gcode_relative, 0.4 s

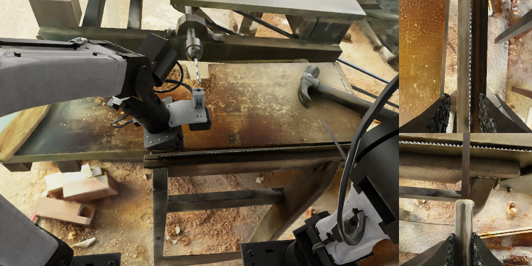R 141 -386 55, 59 10 -80, 11 -99 -4, 15. L 240 -2 77, 1 -41 -91, -100 -5 2, 27. Camera -86 5 585, 57 -9 -82, -8 -100 5

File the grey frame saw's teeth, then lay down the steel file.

T1 G91 G1 X-4.4 Y-7.3 Z-0.6 A0.0 B0.1 C-2.1 S0.0
T2 G91 G1 X0.4 Y-0.4 Z-0.4 A0.0 B-0.1 C0.1 S26.4
